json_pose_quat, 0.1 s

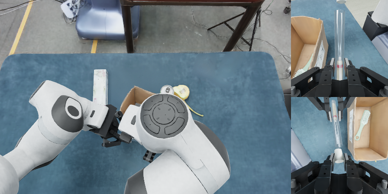R 360 -52 280, 6 -3 -100, 92 -39 6, 19. L 393 45 177, -20 -68 -70, -96 29 0, 19. Camera 257 -17 873, 39 0 -92, 3 -100 1
{"right": {"position": [0.360, -0.052, 0.280], "rotation": [0.027, 0.833, 0.553, 0.016], "gripper": 0.019}, "left": {"position": [0.393, 0.045, 0.177], "rotation": [0.309, 0.552, -0.740, 0.229], "gripper": 0.019}}

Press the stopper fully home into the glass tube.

{"right": {"position": [0.361, -0.054, 0.277], "rotation": [0.042, 0.835, 0.548, 0.033], "gripper": 0.000}, "left": {"gripper": 0.000}}
